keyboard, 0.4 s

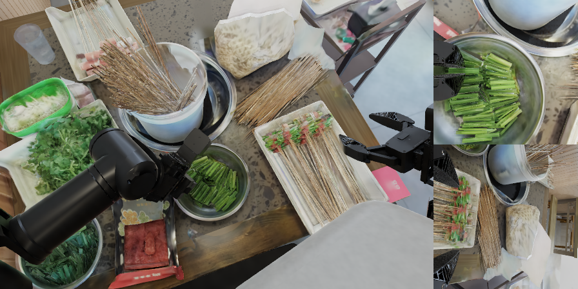R 319 641 318, -45 58 68, 84 1 54, 92. L -80 821 236, 16 95 27, 75 6 -65, 7. Camera 875, 0 92 38, 100 0 0

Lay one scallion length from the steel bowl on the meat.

L> a28 r59 s33 q11 x3
